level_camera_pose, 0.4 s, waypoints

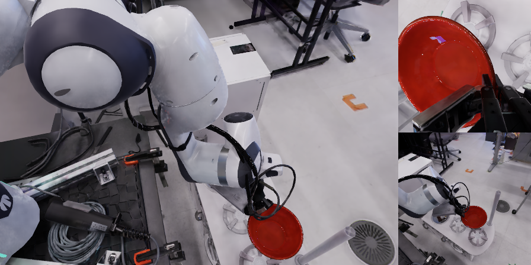R 174 780 266, 24 90 -35, -57 43 70, 7. Camera 973, 0 81 59, 100 0 0
R543695317524590465443543570007

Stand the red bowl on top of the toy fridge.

R554668343536590478422543546000
